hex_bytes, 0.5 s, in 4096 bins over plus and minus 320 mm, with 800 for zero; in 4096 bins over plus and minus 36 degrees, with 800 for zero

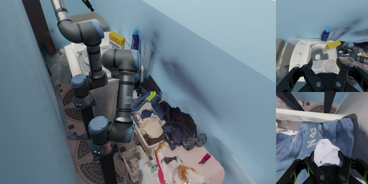R -22 1192 1329, -4 100 -2, -52 0 85, 87. L -363 548 1592, 43 88 19, 45 -3 -89, 88. Camera 1306, 0 66 75, 100 0 0

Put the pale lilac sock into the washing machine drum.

8057F67E280780880401C800800800800800800000
